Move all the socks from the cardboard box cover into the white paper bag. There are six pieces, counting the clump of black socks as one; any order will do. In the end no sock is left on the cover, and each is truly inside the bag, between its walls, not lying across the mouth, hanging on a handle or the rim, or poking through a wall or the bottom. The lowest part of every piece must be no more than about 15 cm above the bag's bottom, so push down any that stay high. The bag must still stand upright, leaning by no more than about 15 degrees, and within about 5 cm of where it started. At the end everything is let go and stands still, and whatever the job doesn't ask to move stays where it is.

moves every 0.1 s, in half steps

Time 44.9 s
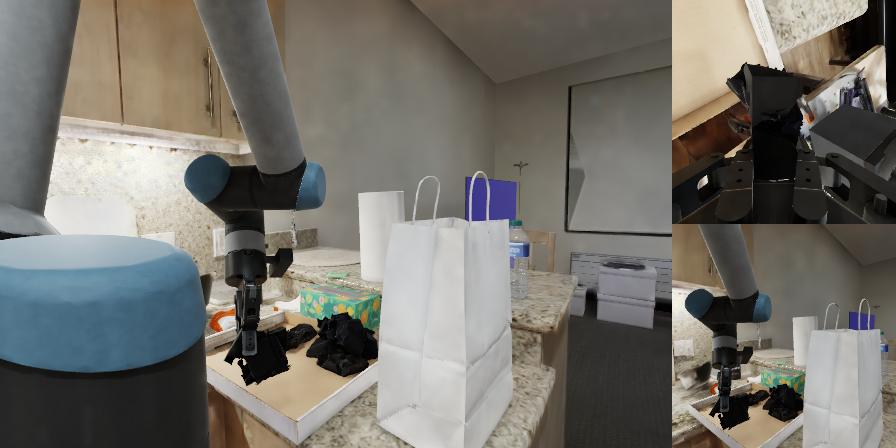C505 R462563379512585448538448424025

hold
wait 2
R512480508505484510490
R524460518509470519490
R544428533517444534490
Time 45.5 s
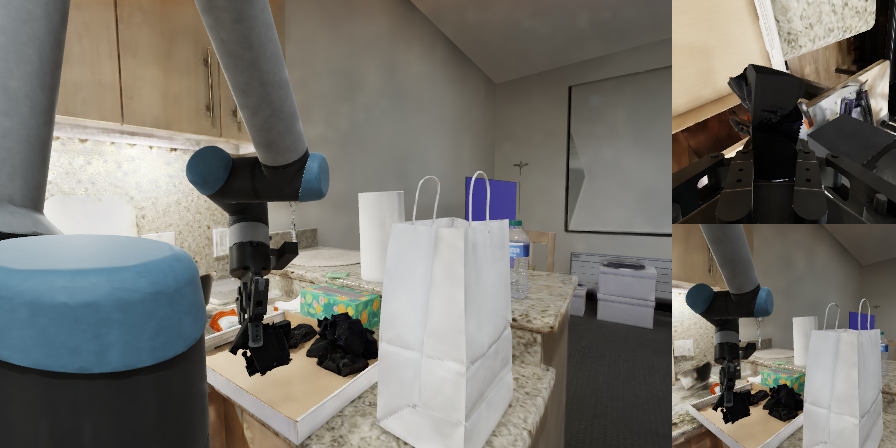C505 R465558380512587453551454427025

R555410540521430540490
R563396547526416544490
R562394549527414540490
R562394549527412534490
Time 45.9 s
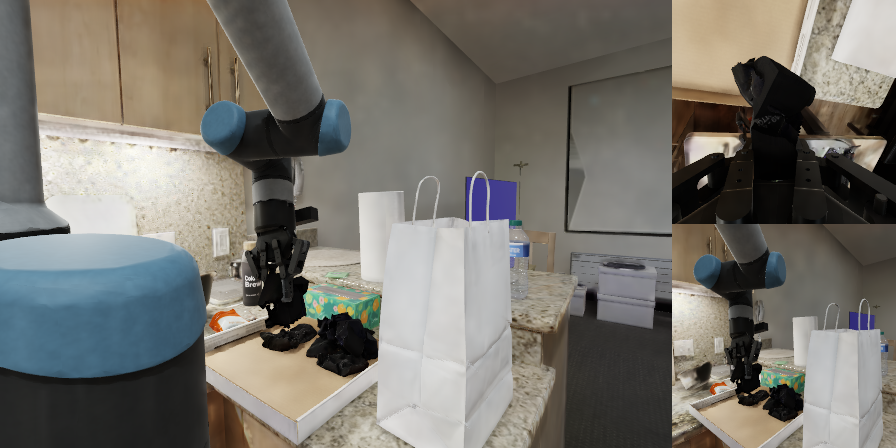C505 R475541388507596472589482459025

R562394549528412530490
R562394549530412524490
R562394549531412520490
R553410539526426512490
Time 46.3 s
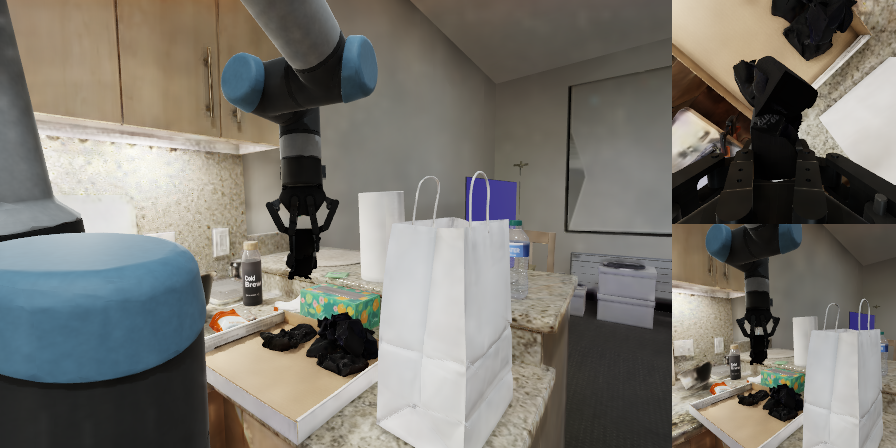C505 R486522396502600493599499511025

R542428532520440508490
R522462517511468504490
R510482509506486502490
R501496503
